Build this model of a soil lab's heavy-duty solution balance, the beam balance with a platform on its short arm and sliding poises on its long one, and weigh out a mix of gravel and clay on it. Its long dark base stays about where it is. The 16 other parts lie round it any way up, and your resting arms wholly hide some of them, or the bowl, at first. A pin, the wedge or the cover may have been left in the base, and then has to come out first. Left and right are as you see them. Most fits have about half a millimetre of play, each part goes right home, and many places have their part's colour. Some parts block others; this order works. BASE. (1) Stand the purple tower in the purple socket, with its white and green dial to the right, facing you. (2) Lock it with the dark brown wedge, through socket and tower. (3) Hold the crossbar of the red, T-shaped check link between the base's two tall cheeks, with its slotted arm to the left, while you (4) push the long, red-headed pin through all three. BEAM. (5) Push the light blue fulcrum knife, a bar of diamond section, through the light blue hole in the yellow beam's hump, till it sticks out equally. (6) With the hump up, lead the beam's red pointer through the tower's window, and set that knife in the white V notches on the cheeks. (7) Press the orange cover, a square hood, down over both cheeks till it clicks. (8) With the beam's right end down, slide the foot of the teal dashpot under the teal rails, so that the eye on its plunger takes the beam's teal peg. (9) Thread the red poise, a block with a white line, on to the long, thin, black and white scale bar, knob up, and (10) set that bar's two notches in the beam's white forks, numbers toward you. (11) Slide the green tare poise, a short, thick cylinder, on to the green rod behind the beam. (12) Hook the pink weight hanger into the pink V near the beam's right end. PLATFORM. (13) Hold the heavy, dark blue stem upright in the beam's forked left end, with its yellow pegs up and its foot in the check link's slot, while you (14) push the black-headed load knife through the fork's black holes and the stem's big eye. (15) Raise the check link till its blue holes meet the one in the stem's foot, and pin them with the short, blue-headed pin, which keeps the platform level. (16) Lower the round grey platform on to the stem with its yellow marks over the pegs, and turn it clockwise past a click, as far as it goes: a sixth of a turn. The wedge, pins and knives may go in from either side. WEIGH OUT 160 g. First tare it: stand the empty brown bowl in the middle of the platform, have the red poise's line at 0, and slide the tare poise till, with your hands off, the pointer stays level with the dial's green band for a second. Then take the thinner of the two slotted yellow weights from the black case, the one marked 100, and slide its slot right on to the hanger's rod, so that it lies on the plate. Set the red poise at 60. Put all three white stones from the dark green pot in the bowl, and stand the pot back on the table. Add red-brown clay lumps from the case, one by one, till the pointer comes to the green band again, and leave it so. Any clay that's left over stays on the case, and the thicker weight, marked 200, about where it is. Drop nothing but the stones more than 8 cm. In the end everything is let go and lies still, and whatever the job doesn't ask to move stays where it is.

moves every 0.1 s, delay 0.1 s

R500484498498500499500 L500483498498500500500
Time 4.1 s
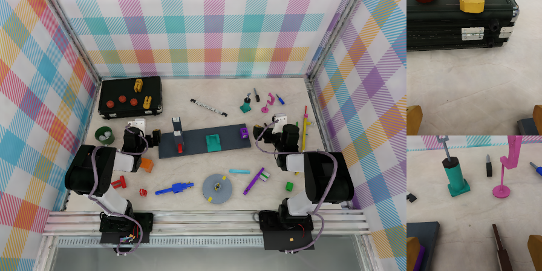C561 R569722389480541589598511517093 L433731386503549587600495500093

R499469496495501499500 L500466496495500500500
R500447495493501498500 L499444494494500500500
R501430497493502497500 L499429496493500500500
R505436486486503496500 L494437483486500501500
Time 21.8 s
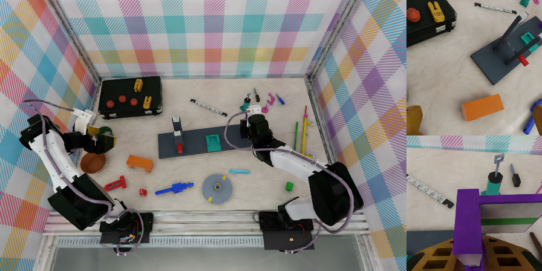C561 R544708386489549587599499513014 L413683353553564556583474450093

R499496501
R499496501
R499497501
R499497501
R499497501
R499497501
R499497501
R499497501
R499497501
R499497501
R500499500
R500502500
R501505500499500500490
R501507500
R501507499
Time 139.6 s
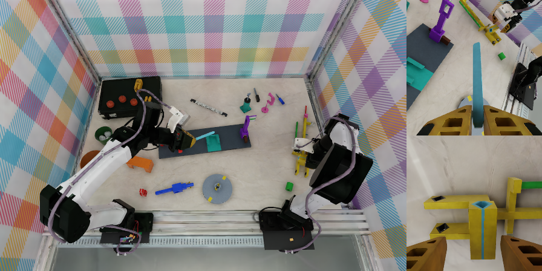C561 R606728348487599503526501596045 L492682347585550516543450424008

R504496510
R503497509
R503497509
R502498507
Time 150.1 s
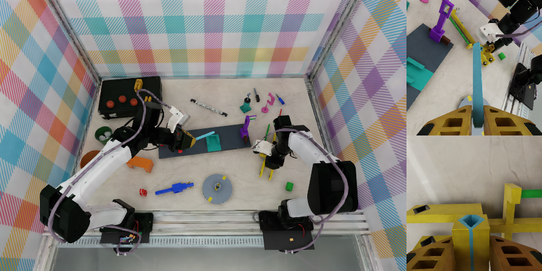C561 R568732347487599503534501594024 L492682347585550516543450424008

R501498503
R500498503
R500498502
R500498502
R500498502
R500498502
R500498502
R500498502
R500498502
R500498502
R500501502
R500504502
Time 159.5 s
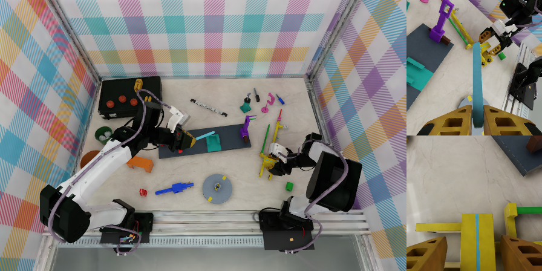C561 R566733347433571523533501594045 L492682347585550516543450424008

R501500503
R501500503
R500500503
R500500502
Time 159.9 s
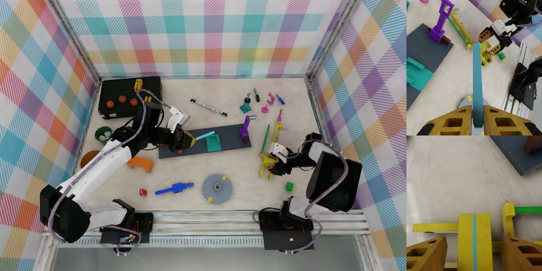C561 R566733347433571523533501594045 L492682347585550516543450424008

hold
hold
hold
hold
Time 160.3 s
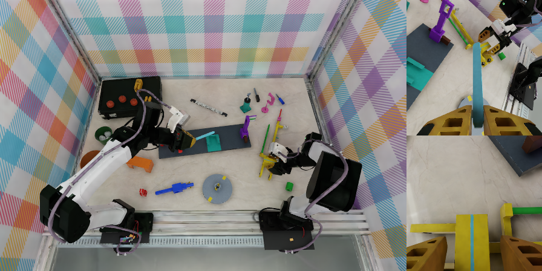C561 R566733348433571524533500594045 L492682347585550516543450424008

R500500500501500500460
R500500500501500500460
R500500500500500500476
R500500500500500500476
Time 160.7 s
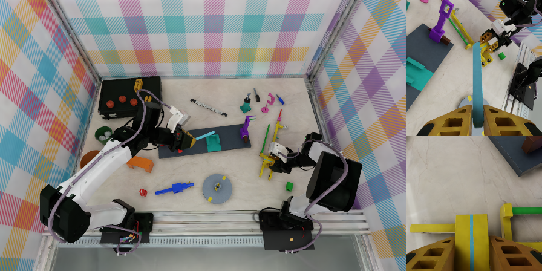C561 R566733348433571524533500594024 L492682347585550516543450424008

R500500500500500500476
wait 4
R500498500 L505503499501506499493
R500497500 L511505499502511498493
R500495500 L517507499504518497493
R500493500 L522505498506522495493
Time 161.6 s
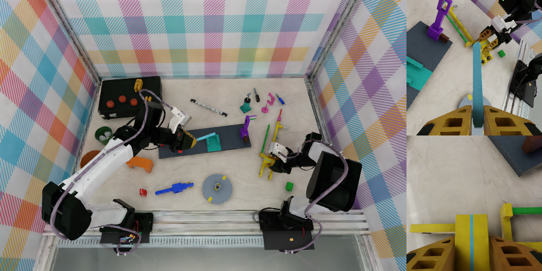C561 R566733348433571524534500594024 L494686347586551510539450423008

R500490500 L526499497508525493493
R500487500 L529497495508526492493
R500482500 L530494494507521492493
R500477500 L528494493505515494493
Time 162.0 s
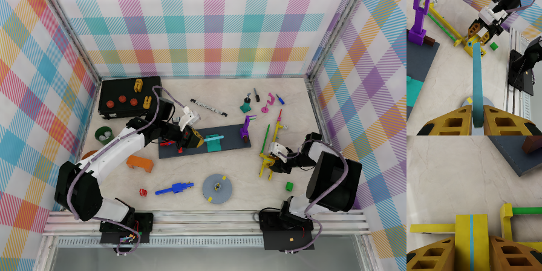C561 R566733348433571524534500594024 L500688349588548497523453415008

R501469501 L524493494503509495493
R501462503 L524490498503506495493
R501454503 L518491500502504496493
R501449501 L512492501501502497493
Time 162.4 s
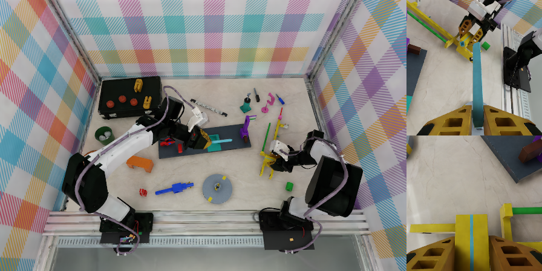C561 R566727348433570524534500594024 L507688348588546490514455412008

R499447498 L507494501
R498447496 L505494501
R494452494499498500490 L505495501
R491456494499497500490 L505495501
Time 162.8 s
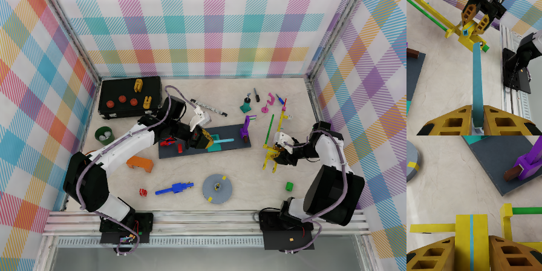C561 R567712349433570525534498594024 L508688348588546490513456411008

R486459494499495499490 L505496500
R484460495499494497490 L503497499
R482461496500492496490 L502499499
R482462496501492495490
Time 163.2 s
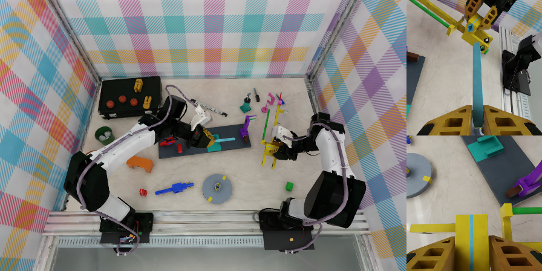C561 R562704349432571520527499596024 L509687348589545490513456411008

R478462497501490495490
R475461498501489495490
R468466500502486497490
R468475501501486498490
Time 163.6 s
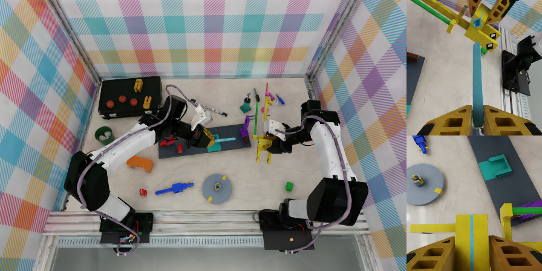C561 R551693350432572512511495599024 L509687348589545490512455411008

R471484502500488499490
R483488502500492499490
R487488504502494500490
R487489505503494500490
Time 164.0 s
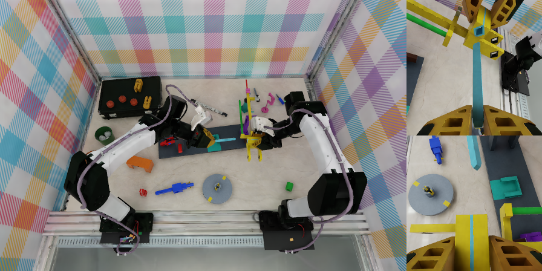C561 R543691350431572502500497600024 L509687348589544489512455411008

R485489505503493501490
R486489505504494501490
R489488507505495502490
R490487507505496502490
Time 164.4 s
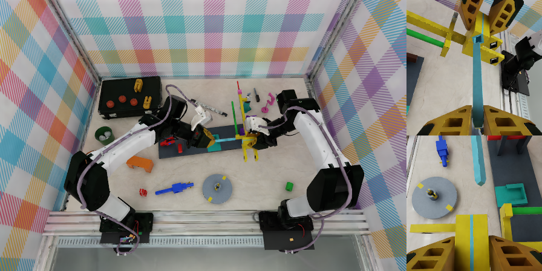C561 R539692349431572496493498600024 L509687348589544489512455411008

R490486509506496503490
R489486509506496503490
R489486509506496503490
R491486509506497503490
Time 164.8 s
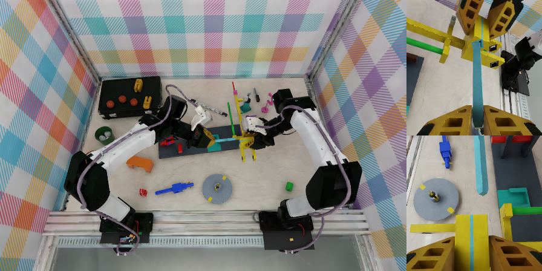C561 R536692349431572493489499599024 L509687348589544489512455411008

R494485509507498503490
R496485509507499503490
R496485509507499504490
R496485509507499504490
R496485509507499503490
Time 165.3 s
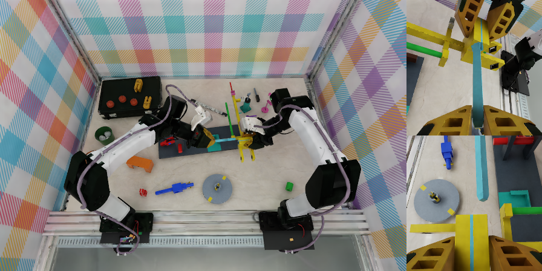C561 R536692350431572493488499599024 L509687348589544489512455411008

R497487508506499503490
R498492505504499502490
R499497502
hold
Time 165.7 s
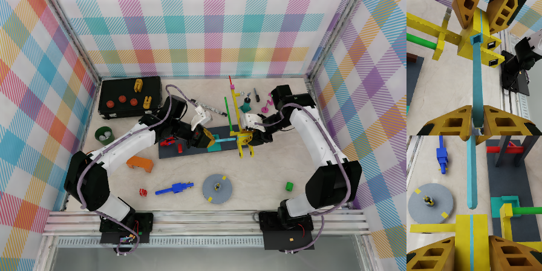C561 R535689352429570496488494599024 L509687348589544489512455411008

hold
hold
hold
hold
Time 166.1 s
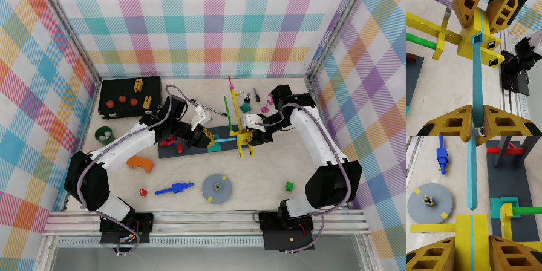C561 R535689352429570496487493599024 L509687348589544489512455411008

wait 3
L501500500
L503499500
L505499501500500499493
L506500501
L505501502
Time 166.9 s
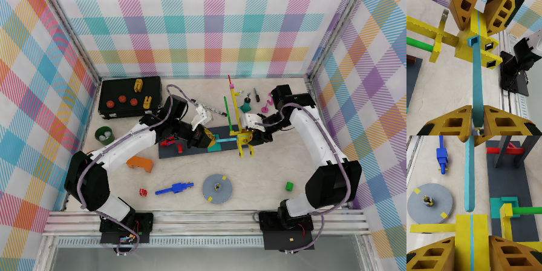C561 R535689352429570496487493599024 L510686348589544489511455411008

L503501502
L501501502
L500501503
L501501502
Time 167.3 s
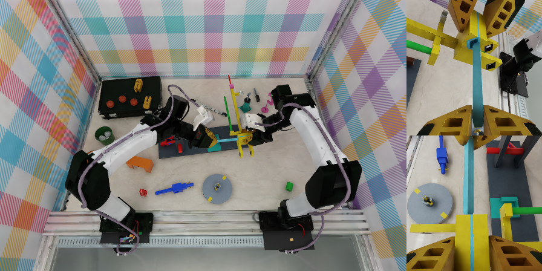C561 R535689352429570496487493599024 L511686347589544489511455411008

L500501502
L500501502
L500501502
hold
L499501502501499500493
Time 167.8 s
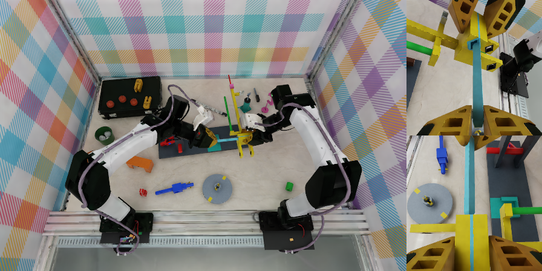C561 R535689352429570496487493599024 L511686348589543489511455411008

L499501502
L499501502
L499502501
L499502501
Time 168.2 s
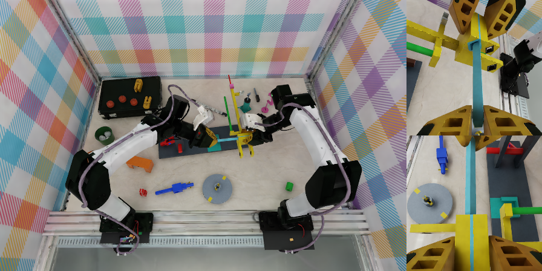C561 R535689352429570496487493599024 L511686348590543489511455411008

L499502501
L498502501
L498502500
L499502500
L499502499
L499502500
L499502500
L499502500
L499502499
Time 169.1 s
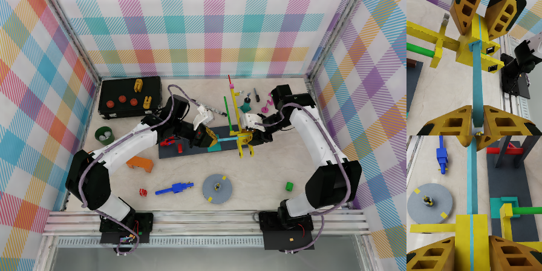C561 R535689352429570496487493599024 L511686348590543490511456411008

hold
hold
hold
hold
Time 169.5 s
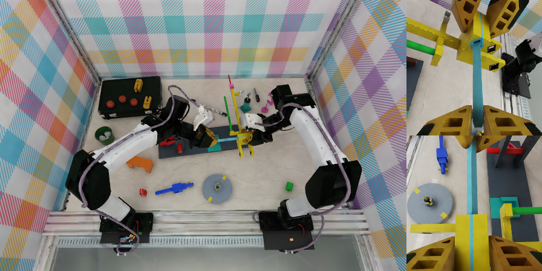C561 R535689352429570496487493599024 L511687348589543490511456411008

hold
L500498498
L500498498
L500498499
L499498499
L499498499
L500498499
L500498499
L500498499
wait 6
L501500500
L502500500
L503500500
L504500500
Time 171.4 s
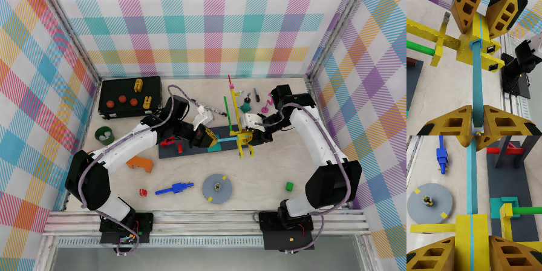C561 R535689352429570496487493599024 L511686348590543490512456411008

L505500500
L505500500
L504499501
L504499501
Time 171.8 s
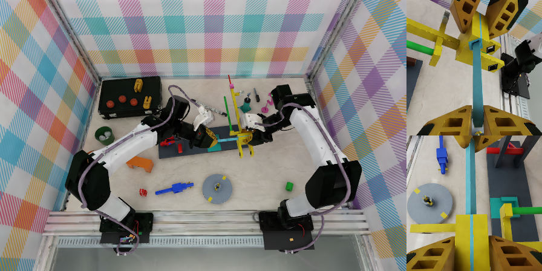C561 R535689352429570496487493599024 L512687348589544490512455411008

L504499502
L504499502
L503499502
L503499502
L503499502
L503499502
L502500501
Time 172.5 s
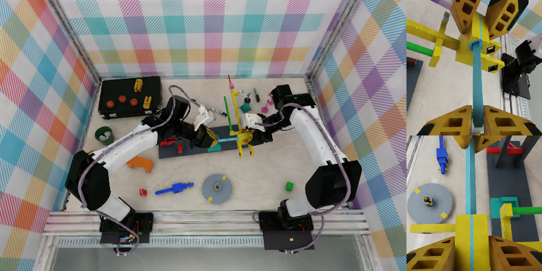C561 R535689352429570496487493599024 L512686348589544490512456411008

hold
hold
hold
L502500500
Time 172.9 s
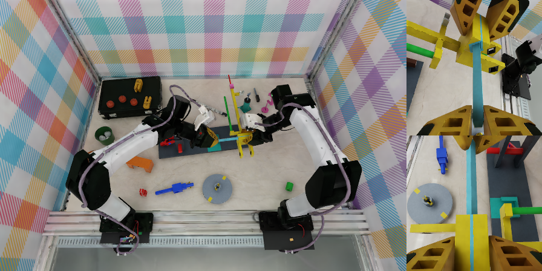C561 R535689352429570496487493599024 L512686348589544490512456411008

L502500500
L503499500
L503499500
L504499500
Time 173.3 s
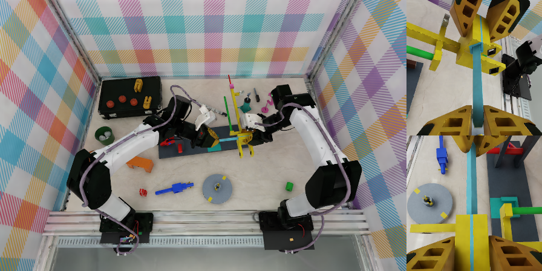C561 R535689352429570496487493599024 L513687348589544490512456411008

L504499500
L504499500
L504499500
L504499501
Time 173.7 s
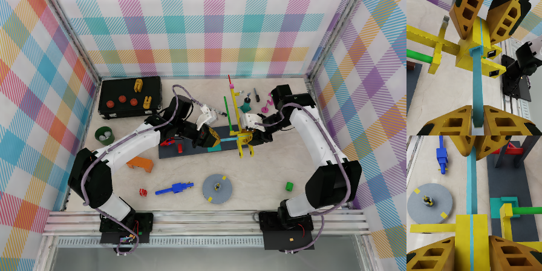C561 R535689352429570496487493599024 L514687349590543490512456411008

L505499501
L503499500
hold
hold
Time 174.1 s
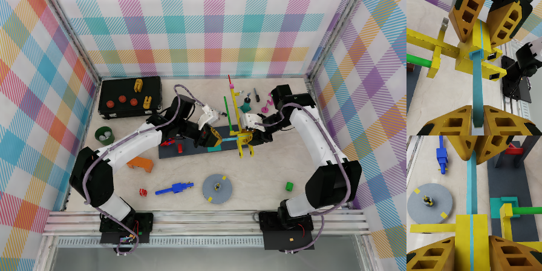C561 R535689352429570496487493599024 L516687349589543490511455411008

hold
L502499500
L504499500
L507499501
L509499501
L509499501
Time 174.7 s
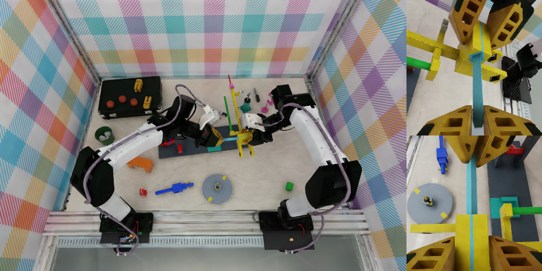C561 R535689352429570496487493599024 L517687349589544490512455411008

L509499501
L508499501
L509499502
L510499502
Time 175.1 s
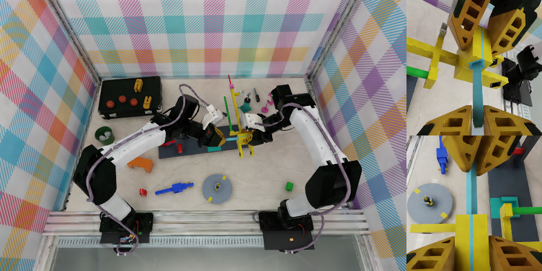C561 R535689352429570496487493599024 L519687349589544490512455411008

L510499502
L510499502
L509499502
L509499502
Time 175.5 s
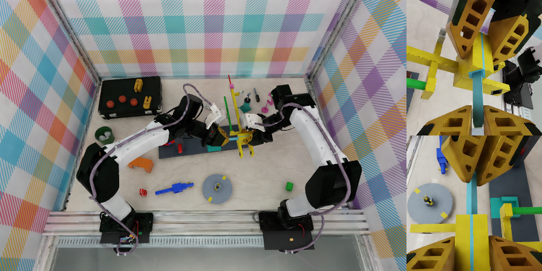C561 R535689352429570496487493599024 L522687350589544490512455411008

L509499502
L509499502
L509499502
L509499502
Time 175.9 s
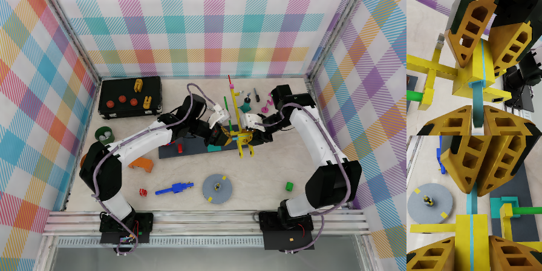C561 R535689352429570496487493599024 L525687350589544490512455411008

L510499502500499499493
L511499502
L511499502
L509499502
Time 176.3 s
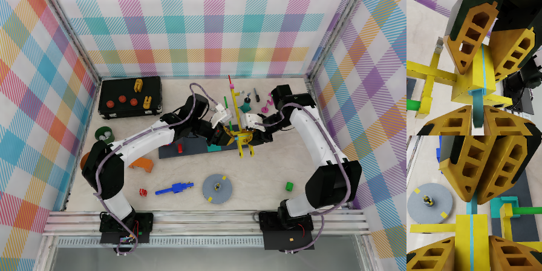C561 R535689352429570496487493599024 L527687350589543489512455412008

L506499502
L504499501
L503499501
L503499501
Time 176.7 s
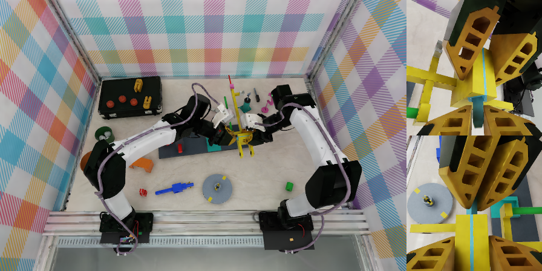C561 R535689352429570496487493599024 L528687350590543490512455412008

L503498501
L503499501
L503498501
L502499501
L501499501
L501499501
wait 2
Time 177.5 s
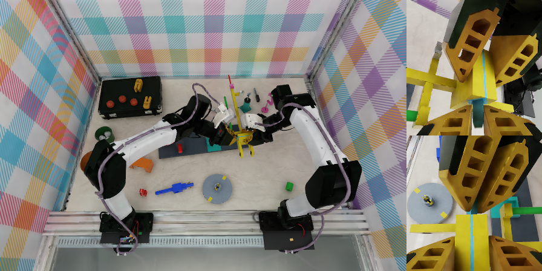C561 R535689352429570496487493599024 L529687350590543490512455412008

hold
hold
hold
L499499501500500500517
L499499501500500500517
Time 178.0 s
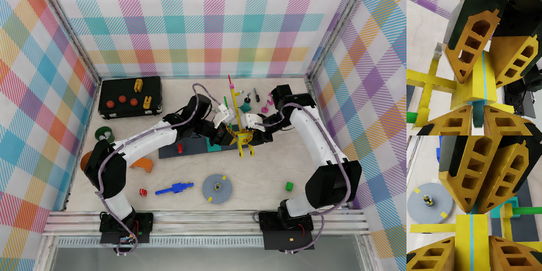C561 R535689352429570496487493599024 L529687350590543490512455411009

L492497502500500500514
L485498502
L479495503
L477493501
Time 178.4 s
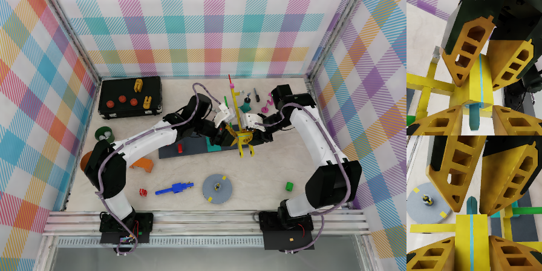C561 R535689352429571496487493599024 L529686351590542491511456411024

L474492500
L474491496
L476490492498502501500
L476491491497502501500
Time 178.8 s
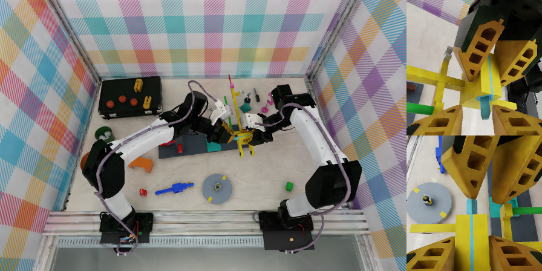C561 R535689352429571496487493599024 L526685353590542492513457411024

L476493492497502502500
L476494492497502502500
L478496492497502502500
L481496491497502502500
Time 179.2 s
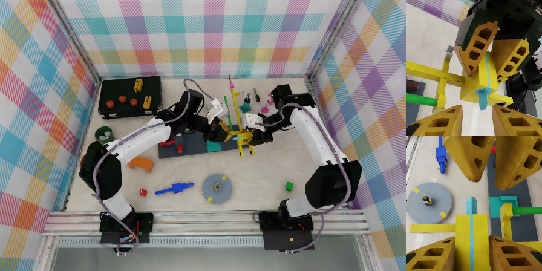C561 R535689352429571496487493599024 L524683354590542492512458410024

L484496491497502502500
L485496491496502502500
L485495491497501501500
L485496492497501501500
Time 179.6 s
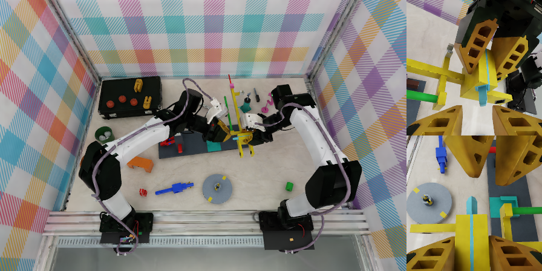C561 R535689352429570496487493599024 L523683353590542492512457410024

L487498492497501501500
L491503493496501502500
L495509494496501503500
L497511496496500503500
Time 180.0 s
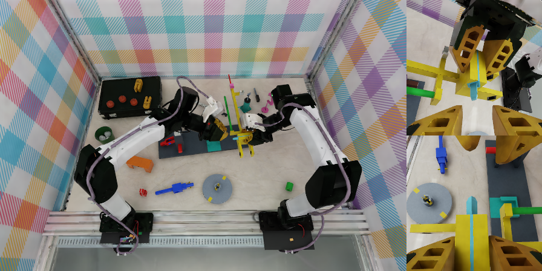C561 R535689352429570496487493599024 L520679352591541491511457410024

L498509498497500502500
L499507500
L500504501
L501502501
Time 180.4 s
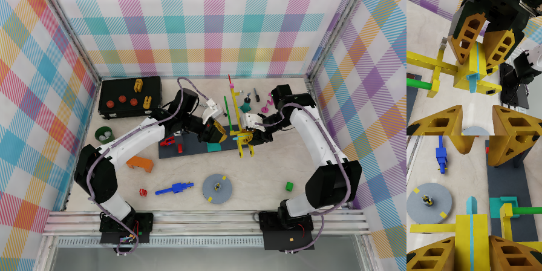C561 R535689352429570496487493599024 L519681351590543490511455411024

L501502501
L501502501
L501502501
L501502501
L501502501
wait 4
R493497501499503500490 L486501502501496501500
R487494503499507500490 L471501502501493502500
R485493505500508501490 L466499502502492502500
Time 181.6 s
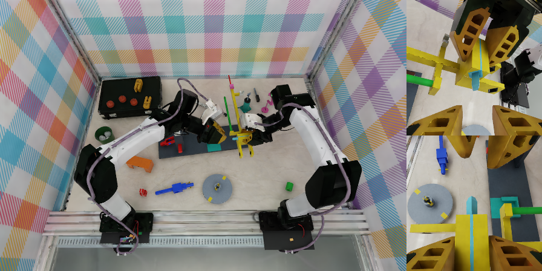C561 R534689351429570495488495599024 L517684351589544490513454412024

R486491509502509501490 L461489501504491502500
R488490512504511501490 L458487499505491503500
R487489512505511500490 L453493498504490505500
R491490510506509500490 L463498498503492505500
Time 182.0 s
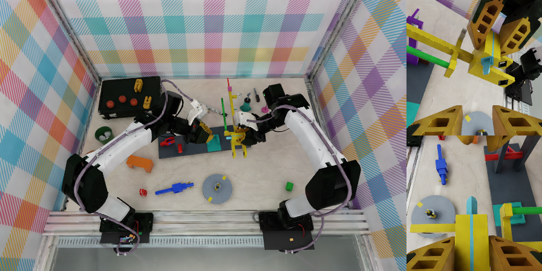C561 R528687351428569496494500600024 L505682352590544499522454414024

R492491512506510499490 L463501497502492506500
R492492514506511498490 L460503497502491506500
R489492514506512498490 L453503498502489507500
R493492514507510498490 L462500497503492506500
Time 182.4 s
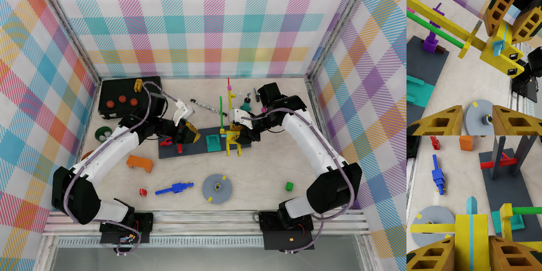C561 R524685352428569499501503600024 L493683353588547508531455416024

R493491515508511499490 L463500495503493506500
R492490517508512499490 L460503495501492507500
R489488518509512499490 L453504494500491507500
R492489517509511499490 L464502493501493506500
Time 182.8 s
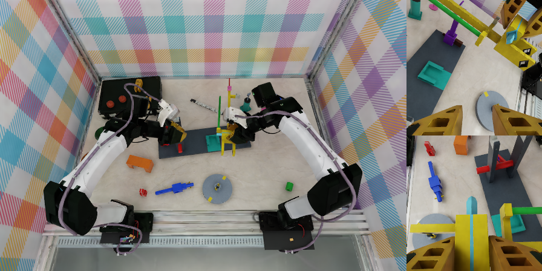C561 R519684352428570502508505600024 L481682354585550518541458419024

R493488519509512499490 L465503490501494506500
R492485520510513500490 L463504490500494506500
R489483521511513500490 L455503492500492506500
R491482521511511501490 L466502490500495505500
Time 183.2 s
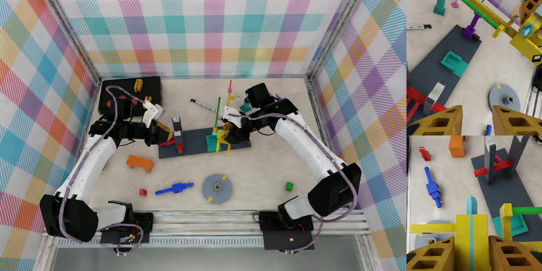C561 R516685353430571505515508599024 L468683355580553527551461424024

R491480523512512501490 L469501487500496505500
R490478525512513501490 L467499487500496504500
R486475526513514501490 L459498488500494504500
R489475526514512502490 L470495488500497503500
